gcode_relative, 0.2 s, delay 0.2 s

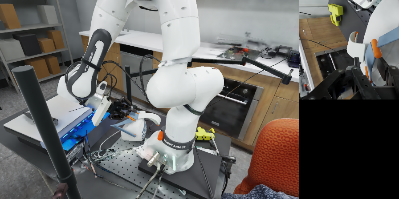R 267 -78 136, -65 -53 -54, 45 30 -84, 35. Camera -124 478 634, 40 -75 -53, -88 -47 0

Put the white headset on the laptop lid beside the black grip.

G91 G1 X0.3 Y-0.1 Z0.3 A0.0 B-0.1 C-0.1 S0.2
